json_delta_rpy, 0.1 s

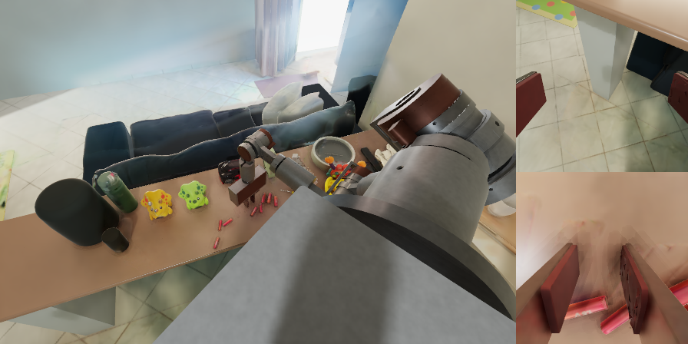R 417 -428 16, 0 -1 -100, -9 -100 1, 27. L 546 424 76, 74 1 -68, 1 -100 0, 84. Base. Head -49 52. Camera 41 -49 882, 41 -47 -78, -75 -66 0

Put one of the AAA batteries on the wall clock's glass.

{"right": {"position": {"x": -0.4, "y": 6.2, "z": 13.5}, "rotation": {"roll": 0.0, "pitch": -0.1, "yaw": -1.5}, "grip": 0.31}}
